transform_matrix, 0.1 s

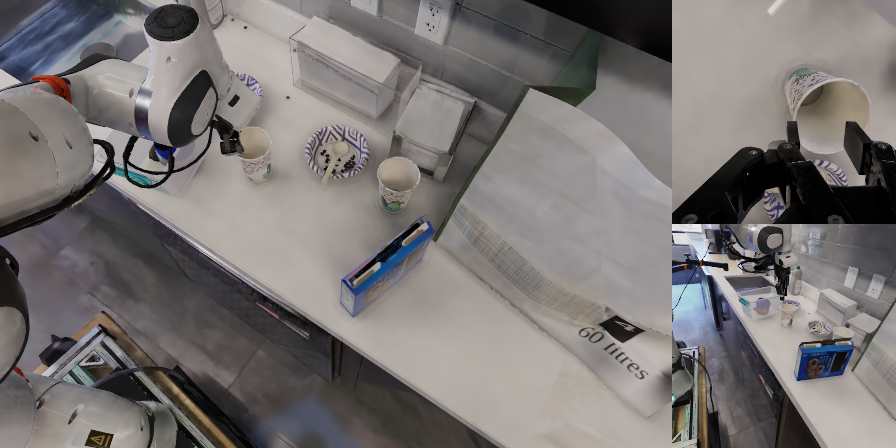R 510 213 186, 18 9 -98, 62 76 18, 40. Camera 201 -308 949, 35 29 -89, 66 -75 1
matrix: -0.763 0.621 0.178 0.510 0.641 0.762 0.091 0.213 -0.079 0.184 -0.980 0.186; gripper: 0.040

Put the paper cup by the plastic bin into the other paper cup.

matrix: -0.612 0.751 0.247 0.501 0.790 0.594 0.153 0.202 -0.032 0.288 -0.957 0.177
